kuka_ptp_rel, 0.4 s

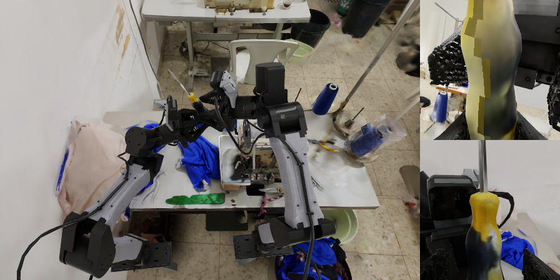R joints 6 82 110 -61 -62 -29, 286 -37 472, 30 92 -26, 95 -31 -2, 60. L joints -24 79 56 54 54 -37, 282 -52 436, 14 -94 31, -98 -8 19, 29. Camera -101 -34 946, 52 -3 -85, -9 -100 -2

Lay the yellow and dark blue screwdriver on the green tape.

R: PTP_REL {A1 -9.58, A2 7.10, A3 16.06, A4 -20.23, A5 -6.72, A6 -12.38}
R: GRIP(60.3)
L: PTP_REL {A1 3.46, A2 -1.10, A3 -3.36, A4 3.96, A5 2.98, A6 -2.61}
L: GRIP(0.0)
